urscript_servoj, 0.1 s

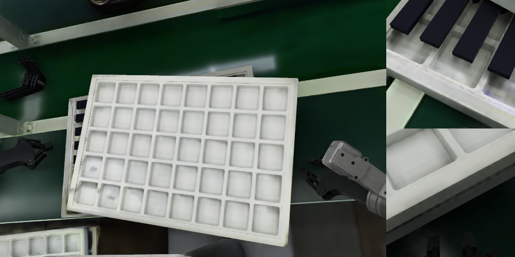R joints -8 96 -65 -110 45 -31 5, 218 -279 77, 47 64 -61, 80 -60 0, 19. L joints 23 68 7 -80 -37 -12 -53, 336 368 49, 40 -68 -62, -86 -51 0, 0. Camera 126 -213 755, 28 24 -93, -4 -96 -26
servoj([-0.1371, 1.6816, -1.1351, -1.9170, 0.7834, -0.5401, 0.0876]) # right
rq_move(187) # right
servoj([0.4068, 1.1937, 0.1156, -1.3956, -0.6540, -0.2170, -0.9265]) # left
rq_move(255) # left

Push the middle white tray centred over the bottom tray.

servoj([-0.1364, 1.6509, -1.1308, -1.8915, 0.7732, -0.5285, 0.0918]) # right
rq_move(183) # right
servoj([0.3817, 1.1748, 0.1332, -1.3772, -0.6392, -0.2220, -0.9310]) # left
